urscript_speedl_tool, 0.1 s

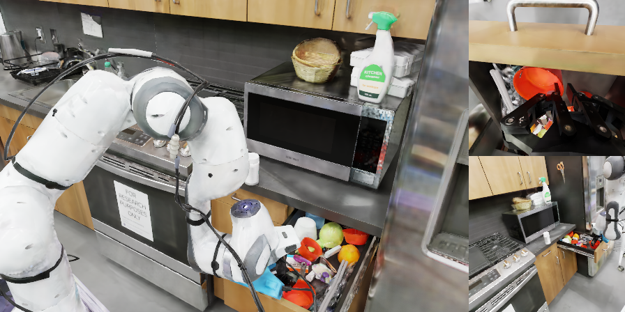R 137 819 729, 33 93 17, -80 18 57, 20. Camera 736, 0 48 88, 100 0 0

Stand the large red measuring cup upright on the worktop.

speedl(in_tool([0.002, 0.004, 0.003, -0.01, -0.02, -0.02]), a=5)
rq_move(254)
